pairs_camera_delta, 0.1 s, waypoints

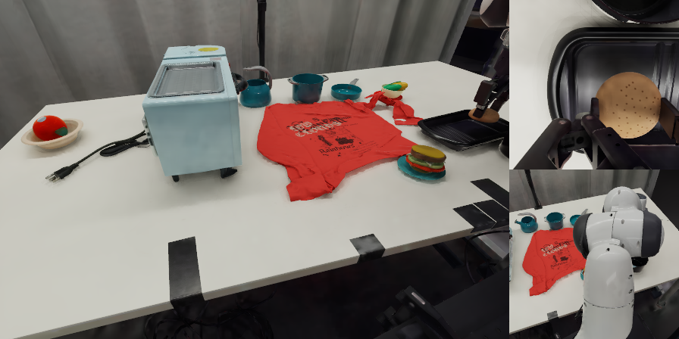R 649 -160 698, 3 79 62, -94 23 -25, 59. Camera 391, -3 -78 -62

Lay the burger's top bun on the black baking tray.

position x=+5 y=+16 z=+19 rotation rx=-0.2 ry=-0.4 rz=-0.1 grip=-9
